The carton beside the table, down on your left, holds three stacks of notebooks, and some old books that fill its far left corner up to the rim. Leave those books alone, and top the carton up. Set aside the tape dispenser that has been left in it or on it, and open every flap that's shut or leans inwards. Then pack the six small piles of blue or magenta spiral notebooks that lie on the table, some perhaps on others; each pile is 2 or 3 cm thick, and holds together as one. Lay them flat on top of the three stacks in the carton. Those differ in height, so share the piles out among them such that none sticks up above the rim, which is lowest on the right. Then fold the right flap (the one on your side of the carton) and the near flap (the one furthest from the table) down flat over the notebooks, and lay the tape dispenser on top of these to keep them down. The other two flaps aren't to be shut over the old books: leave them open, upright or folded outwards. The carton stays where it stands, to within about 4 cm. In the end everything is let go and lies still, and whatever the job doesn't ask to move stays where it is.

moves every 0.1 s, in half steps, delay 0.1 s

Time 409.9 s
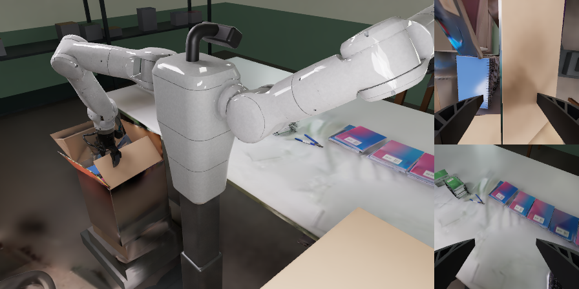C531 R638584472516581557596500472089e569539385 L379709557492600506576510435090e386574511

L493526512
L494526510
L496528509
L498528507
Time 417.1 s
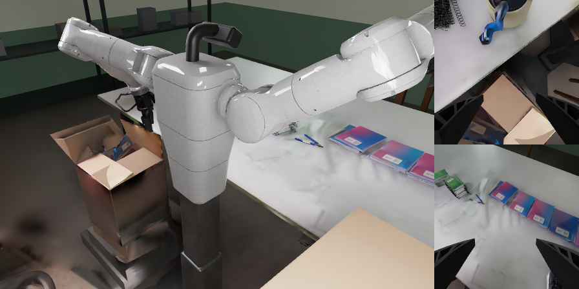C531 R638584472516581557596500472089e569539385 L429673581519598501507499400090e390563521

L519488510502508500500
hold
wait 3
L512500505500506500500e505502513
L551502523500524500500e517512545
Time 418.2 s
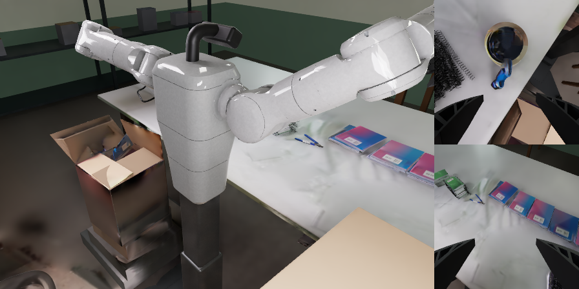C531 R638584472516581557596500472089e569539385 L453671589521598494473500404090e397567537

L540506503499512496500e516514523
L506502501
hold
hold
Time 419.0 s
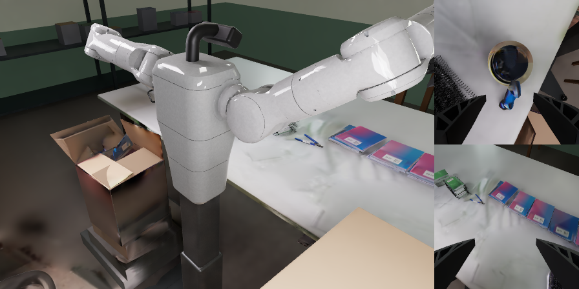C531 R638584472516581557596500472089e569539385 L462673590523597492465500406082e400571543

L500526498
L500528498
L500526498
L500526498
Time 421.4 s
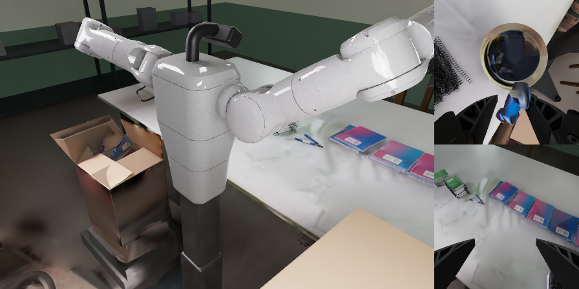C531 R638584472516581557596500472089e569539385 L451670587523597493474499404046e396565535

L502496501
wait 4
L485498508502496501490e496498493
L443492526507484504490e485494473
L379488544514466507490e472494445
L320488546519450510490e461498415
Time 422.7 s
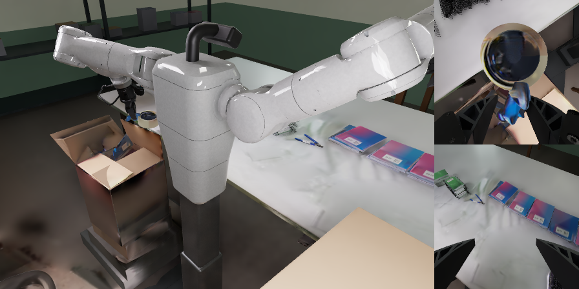C531 R638584472516581557596500472089e569539385 L400670591513598517524514404046e387569510

L357624345497428486490e496590367
L420644330492438483490e511596384
L476642341489450482490e520590405
L512618372489464482490e525574432
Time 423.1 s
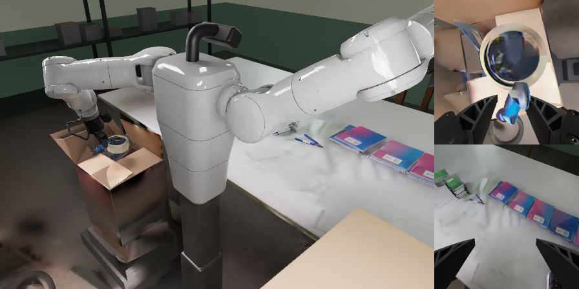C531 R638584472516581557596500472089e569539385 L374694560512597520567508426046e386584486

L518576423493478487490e517548461
L509532471497492495490e507520486
L501506496
hold
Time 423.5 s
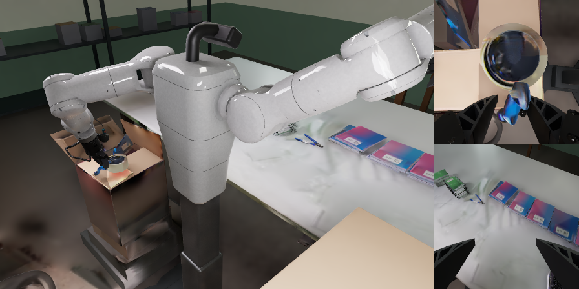C531 R638584472516581557596500472089e569539385 L377707547516597518576499435046e389593477

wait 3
L498512499
L498524499
L502522500
L503518503
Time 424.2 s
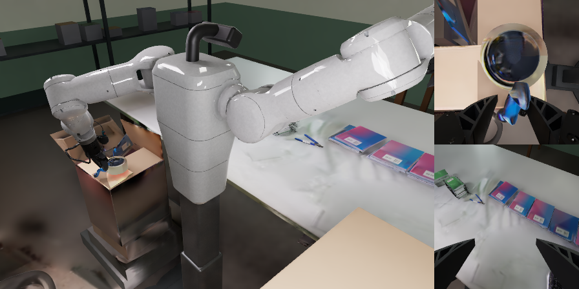C531 R638584472516581557596500472089e569539385 L376710546516597518576500435046e389595478

L500520502
L502516501
L502512501
L501506504500500500540
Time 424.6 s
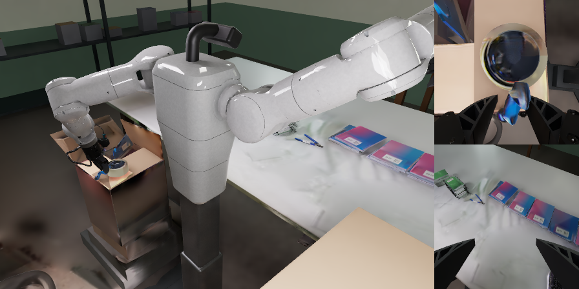C531 R638584472516581557596500472089e569539385 L376713546516597518576499435046e389597479

L500502502500500500540
L500500502500500500537
L500500500500500500517
hold
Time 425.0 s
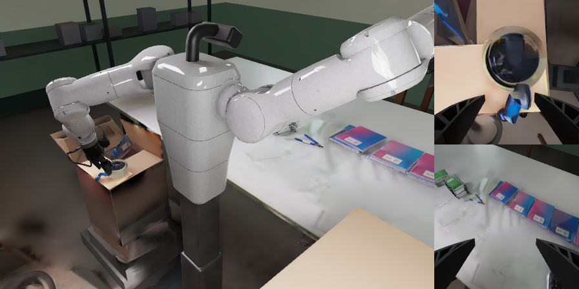C531 R638584472516581557596500472089e569539385 L376713547516597518576499435085e389597479

hold
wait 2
L500468500
L500436500
L495420497
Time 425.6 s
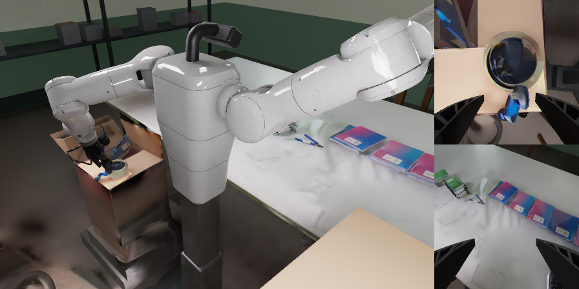C531 R638584472516581557596500472089e569539385 L377710547516597518576499435088e389595478

L495418495
L495412495
L497406495
L495404495
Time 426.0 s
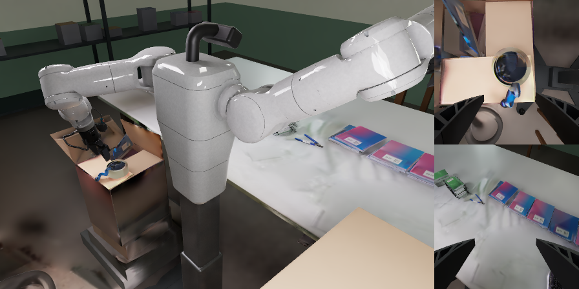C531 R638584472516581557596500472089e569539385 L377695548517597518576499435088e389585474

L495404495
L495404495
L495406495
L495444497
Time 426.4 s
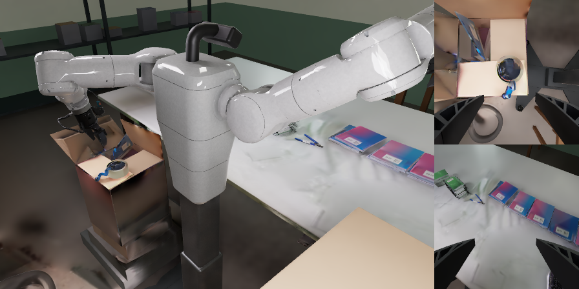C531 R638584472516581557596500472089e569539385 L377673547517597518576499435088e391573470

L493482498
hold
hold
hold
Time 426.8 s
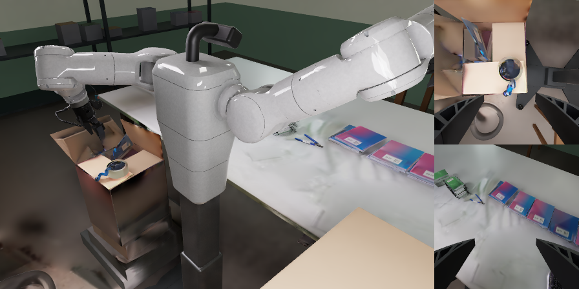C531 R638584472516581557596500472089e569539385 L376669547516597518576500435088e391570469

hold
hold
hold
hold
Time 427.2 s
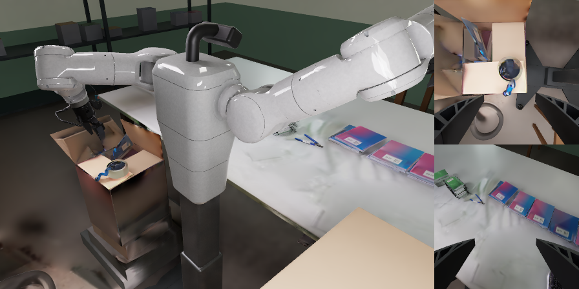C531 R638584472516581557596500472089e569539385 L376669547516597518576500435088e391570469

hold
hold
hold
hold
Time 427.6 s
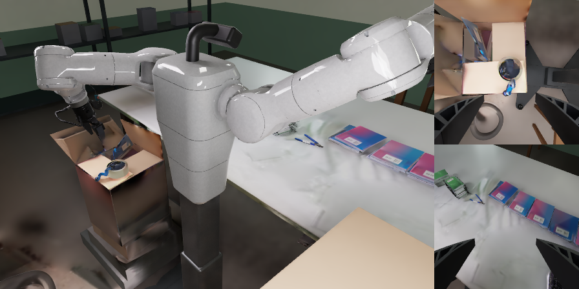C531 R638584472516581557596500472089e569539385 L376669547516597518576500435088e391570469

hold
hold
hold
hold
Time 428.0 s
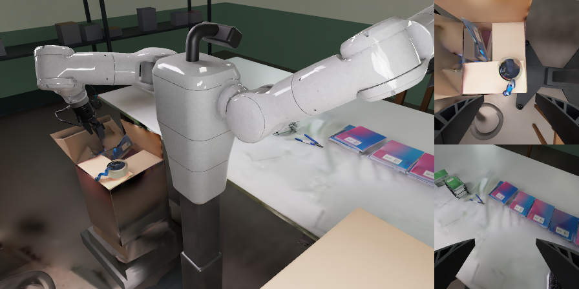C531 R638584472516581557596500472089e569539385 L376669547516597518576500435088e391570469

done
